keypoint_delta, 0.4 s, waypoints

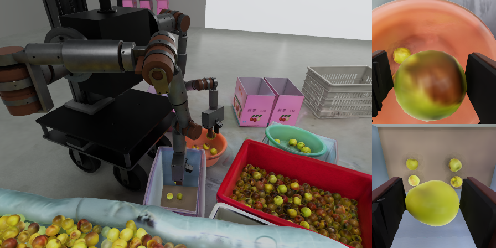R -26 734 666, 0 100 0, -9 0 -100, 43. L 150 749 1005, 5 98 -17, -65 -10 -76, 51. Base. Camera 952, 0 56 83, 100 0 0

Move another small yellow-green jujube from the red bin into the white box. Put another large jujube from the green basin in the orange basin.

R493618503501500494502500506 L468604505500499503493500493 B500500500
